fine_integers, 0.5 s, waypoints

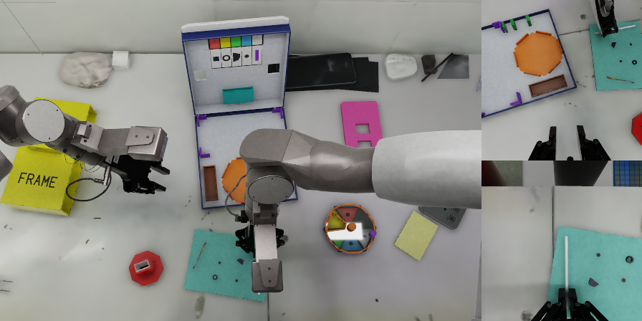R 266 -41 14, -34 1 -94, 1 100 0, 4. L 392 143 91, -10 -58 -81, -98 17 0, 26. Camera 149 -1 863, 34 -1 -94, 0 -100 1
26587,-4100,1449,-152,-27902,-73,402,39180,14311,9095,16782,-19987,5445,2599

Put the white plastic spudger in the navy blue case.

26502,-4198,2435,-164,-27896,-49,0,39182,14299,9105,16781,-19992,5459,2573
